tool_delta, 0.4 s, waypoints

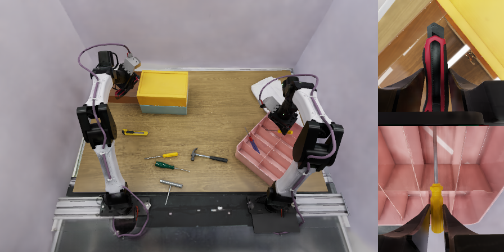R 421 849 465, 2 100 -2, 68 0 73, 17. L -293 839 725, 37 70 61, 73 19 -66, 33. Camera 961, 0 87 50, 100 0 0

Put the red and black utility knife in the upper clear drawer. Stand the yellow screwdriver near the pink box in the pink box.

R505500513502498501515 L506499493502501500514
